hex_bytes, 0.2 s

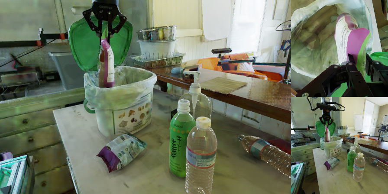R -136 21 627, -17 96 20, -98 -14 -16, 21. Camera 368, -1 34 94, 100 4 0

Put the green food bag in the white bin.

8487D693F800800800FF3
